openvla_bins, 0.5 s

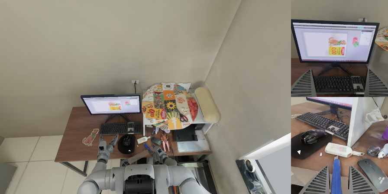R 47 479 1319, -48 -10 87, 79 -48 38, 46. L -290 309 1132, -1 -49 87, 100 -4 -1, 119. Camera 1398, -1 -63 -77

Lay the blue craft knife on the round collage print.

124 135 133 126 125 125 96 128 128 128 128 128 128 253
